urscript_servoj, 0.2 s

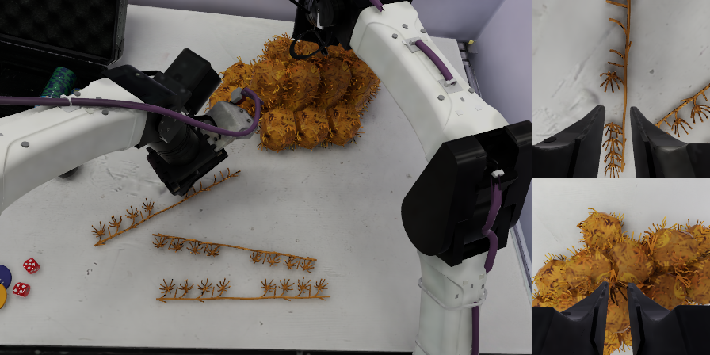R joints 17 128 123 -38 19 16, 569 -173 188, 76 -10 -65, -13 -99 1, 19. L joints -37 119 92 -45 8 20, 347 36 58, 17 -29 -94, -84 -54 2, 26. Camera 3 1 717, 47 -14 -87, -5 -99 13
servoj([0.3004, 2.2322, 2.1457, -0.6694, 0.3396, 0.2787]) # right
rq_move(203) # right
servoj([-0.6431, 2.0797, 1.6122, -0.7893, 0.1319, 0.3417]) # left
rq_move(181) # left

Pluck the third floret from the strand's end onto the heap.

servoj([0.2927, 2.2212, 2.1321, -0.6479, 0.3388, 0.2673]) # right
rq_move(101) # right
servoj([-0.6871, 2.3332, 1.9772, -1.2132, 0.0048, 0.3372]) # left
rq_move(176) # left
